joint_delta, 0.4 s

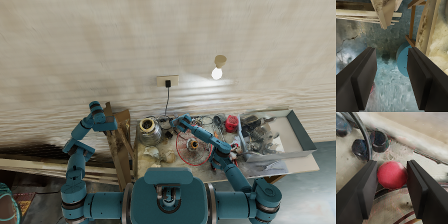R joints 155 -103 11 36 47 -52 -154, 691 -49 31, 47 24 -85, 49 -87 3, 28. L joints -140 -68 129 -111 -60 130 -68, 470 394 248, 0 0 -100, 11 -99 -1, 29. Camera -155 -5 1405, 56 1 -83, 0 -100 -1

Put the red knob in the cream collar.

R509573542713467393561496 L499497502500502499499499
